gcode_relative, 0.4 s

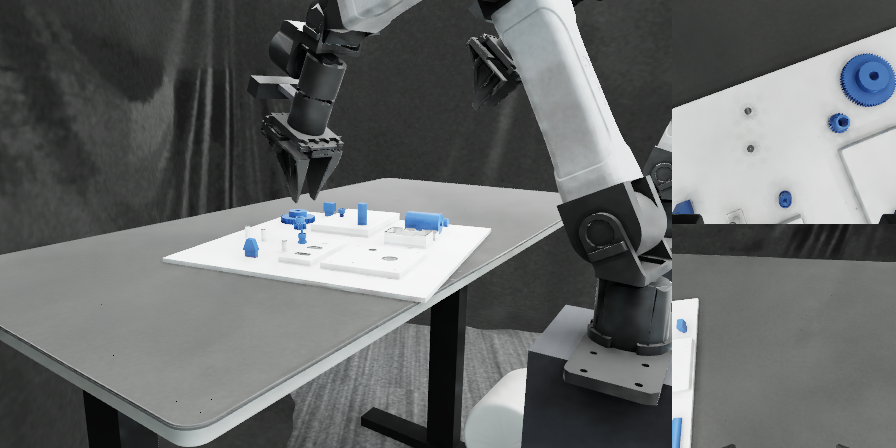R 332 -254 217, 73 -1 -68, 0 -100 2, 73. L 455 156 86, 46 -10 -88, -21 -98 0, 32. Camera -51 791 216, 56 -80 -21, -82 -58 -1

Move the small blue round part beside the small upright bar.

T2 G91 G1 X-0.7 Y-0.3 Z0.2 A0.1 B0.0 C-0.1 S33.3
